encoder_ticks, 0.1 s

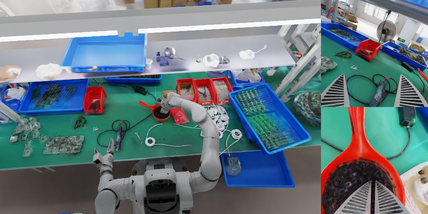R joints 22 -16 -124 -59 79 -35 18, 691 -61 58, 34 22 -91, 85 -49 19, 5. L joints 145 2 -20 -162 -43 15 16, 346 362 231, 91 22 -36, 34 -89 30, 119. Camera -148 -3 1407, 54 -3 -84, -8 -100 -2
2300,1866,633,1374,2950,1653,2249,5,3694,2073,1817,201,1555,2216,2235,119

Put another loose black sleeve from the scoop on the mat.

2340,1839,636,1316,2967,1629,2236,1,3694,2073,1817,201,1555,2216,2235,119
